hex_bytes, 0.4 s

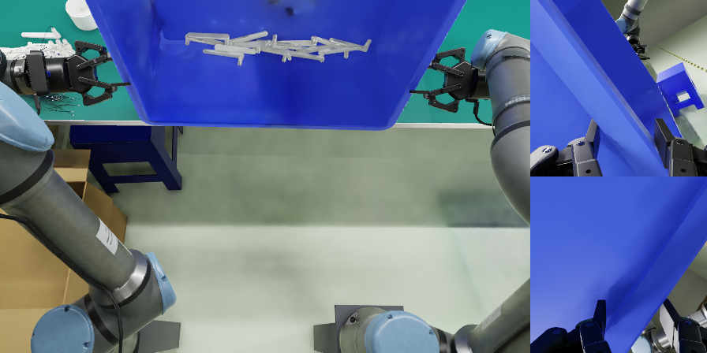R 348 759 522, -98 14 12, -3 52 -85, 49. L -298 756 533, 100 1 9, 7 52 -85, 49. Camera 1694, 2 93 36, 100 -2 0

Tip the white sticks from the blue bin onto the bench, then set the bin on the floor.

8A670880B800800800BAB76770C84380180280CB91
